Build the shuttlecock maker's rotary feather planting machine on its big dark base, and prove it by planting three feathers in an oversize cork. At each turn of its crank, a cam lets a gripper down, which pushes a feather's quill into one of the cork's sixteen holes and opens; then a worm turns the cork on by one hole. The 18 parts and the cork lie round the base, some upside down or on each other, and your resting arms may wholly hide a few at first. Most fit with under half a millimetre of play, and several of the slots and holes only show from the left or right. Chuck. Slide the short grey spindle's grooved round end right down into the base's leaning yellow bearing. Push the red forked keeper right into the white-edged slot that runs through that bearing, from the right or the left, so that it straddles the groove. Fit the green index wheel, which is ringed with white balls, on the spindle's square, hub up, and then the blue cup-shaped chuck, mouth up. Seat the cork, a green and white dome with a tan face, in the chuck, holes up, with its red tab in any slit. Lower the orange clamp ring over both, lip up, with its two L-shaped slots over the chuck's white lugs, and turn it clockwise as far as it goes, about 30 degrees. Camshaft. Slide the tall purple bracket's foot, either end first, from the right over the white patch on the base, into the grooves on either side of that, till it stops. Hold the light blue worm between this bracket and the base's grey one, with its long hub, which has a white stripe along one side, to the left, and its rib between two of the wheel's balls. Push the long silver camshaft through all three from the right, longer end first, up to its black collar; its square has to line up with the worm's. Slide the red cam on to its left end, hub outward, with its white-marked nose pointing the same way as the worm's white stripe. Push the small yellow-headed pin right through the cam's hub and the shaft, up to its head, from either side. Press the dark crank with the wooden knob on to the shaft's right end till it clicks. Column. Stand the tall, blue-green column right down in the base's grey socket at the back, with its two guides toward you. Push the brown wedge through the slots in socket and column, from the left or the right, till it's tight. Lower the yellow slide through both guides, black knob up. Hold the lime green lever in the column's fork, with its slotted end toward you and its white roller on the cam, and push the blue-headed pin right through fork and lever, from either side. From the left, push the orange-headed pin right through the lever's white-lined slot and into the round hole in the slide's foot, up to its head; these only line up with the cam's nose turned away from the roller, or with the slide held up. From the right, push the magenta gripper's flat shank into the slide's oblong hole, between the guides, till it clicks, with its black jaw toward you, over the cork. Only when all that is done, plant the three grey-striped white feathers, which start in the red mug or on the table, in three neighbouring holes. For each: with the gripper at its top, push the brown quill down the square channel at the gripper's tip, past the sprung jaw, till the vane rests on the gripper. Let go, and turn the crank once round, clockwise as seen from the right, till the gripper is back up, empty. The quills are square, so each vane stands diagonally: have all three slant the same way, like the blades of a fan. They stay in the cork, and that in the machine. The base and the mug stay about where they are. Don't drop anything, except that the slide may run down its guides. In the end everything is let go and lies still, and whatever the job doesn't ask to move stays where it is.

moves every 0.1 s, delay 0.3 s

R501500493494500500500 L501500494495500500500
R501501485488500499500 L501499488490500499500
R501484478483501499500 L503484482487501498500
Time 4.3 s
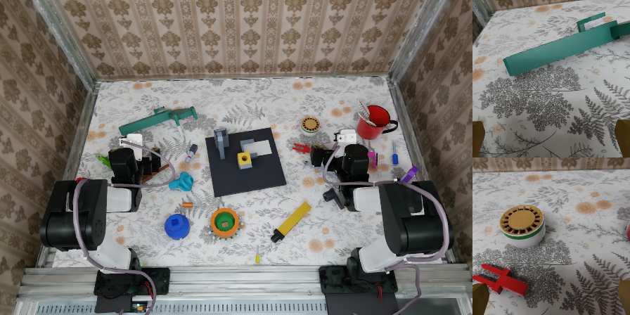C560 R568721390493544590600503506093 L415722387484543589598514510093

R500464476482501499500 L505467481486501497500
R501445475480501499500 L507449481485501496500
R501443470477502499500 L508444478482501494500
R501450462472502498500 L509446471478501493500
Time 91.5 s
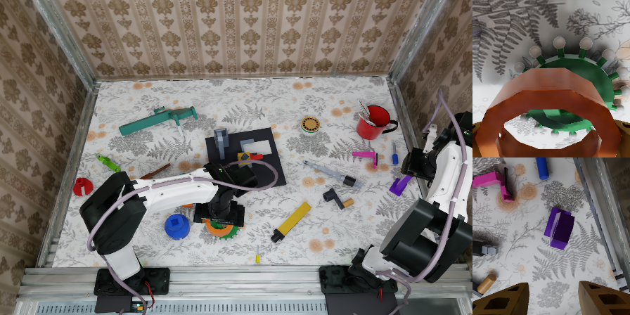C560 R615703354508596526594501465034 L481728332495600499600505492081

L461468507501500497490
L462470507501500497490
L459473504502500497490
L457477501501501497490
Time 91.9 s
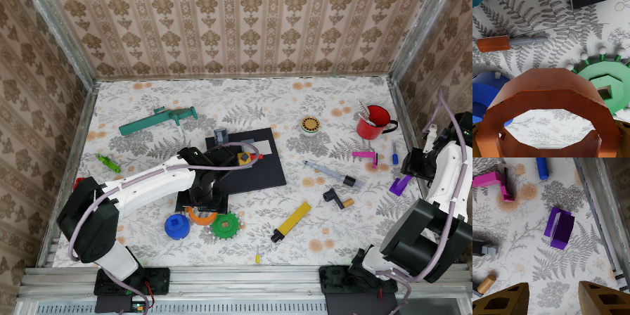C560 R615703354508596526594501465034 L470719336495600499600505495081

L458480499502501497490
L457486498503502497490
L457491499504502496490
L460494500504502496490
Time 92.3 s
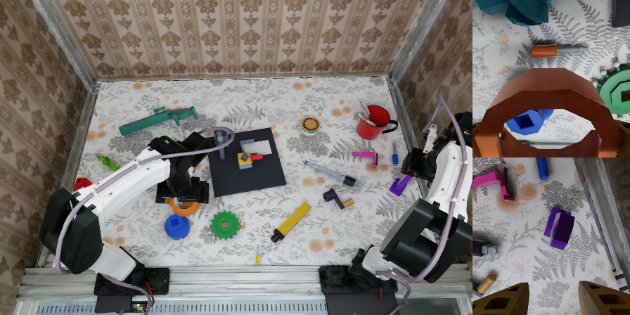C560 R615703354508596526594501465034 L457713340497600500600503500081

L462500502505502496490
L466506505507503496490
L467511507508503496490
L472517511509502496490
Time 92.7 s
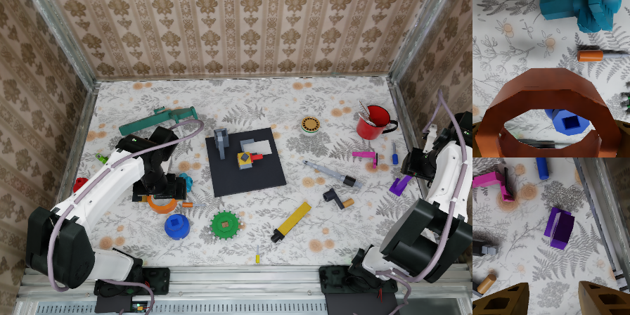C560 R615703354508596526594501465034 L442712341498600501600502505081

L476521514509502497490
L479524515509502497490
L487516515509502497490
L492518513508502497490
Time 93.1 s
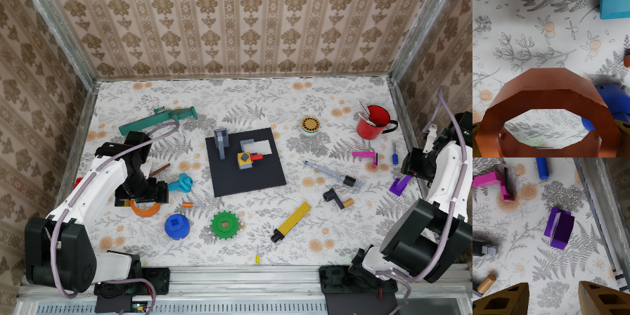C560 R615703354508596526594501465034 L430718340498600499600502508081

L496518511507502497490
L496520508505501498490
L497517508505500498490
L498513509506500498490
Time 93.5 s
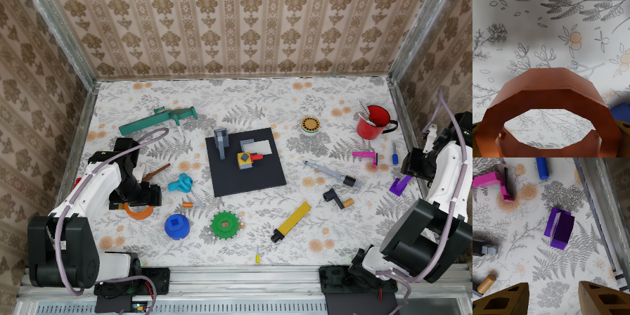C560 R615703354508596526594501465034 L424725341498600501600502509081

L499507509506500498490
L501505508505501498490
L503505507505501498490
L504507504504501498490
